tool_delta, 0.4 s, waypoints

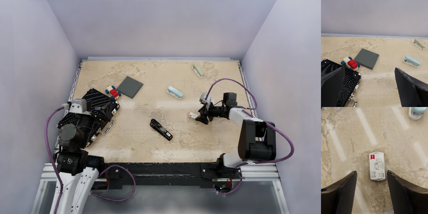R 217 892 431, -78 54 32, 41 5 91, 50. L -257 648 365, 16 -3 99, 97 -16 -17, 86. Camera 957, 0 88 47, 100 0 0

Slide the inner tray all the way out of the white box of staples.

R505500501502500494500 L500500500
